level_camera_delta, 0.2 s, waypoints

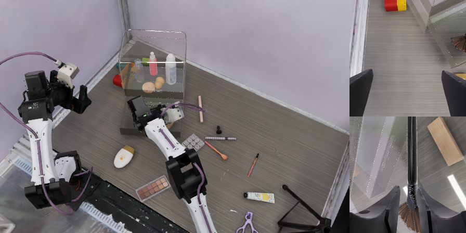R -84 1114 719, 30 70 65, 33 56 -76, 23. L -342 940 701, 44 50 75, 86 1 -51, 89. Camera 1215, 0 84 54, 100 0 0

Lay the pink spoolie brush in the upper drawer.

R500498500499500501499 L500500500500500500499
